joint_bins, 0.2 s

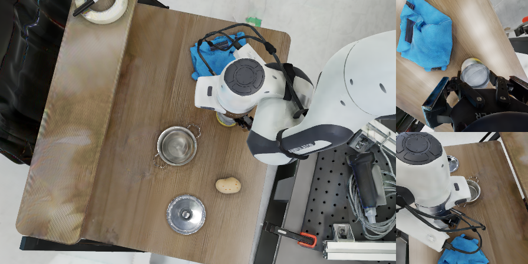R joints -22 39 9 -124 -18 162 -55, 534 -95 43, 0 0 -100, -86 51 0, 65. Camera 551 118 1175, 4 -12 -99, -95 -30 0

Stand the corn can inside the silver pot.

125 112 133 118 131 121 127 75
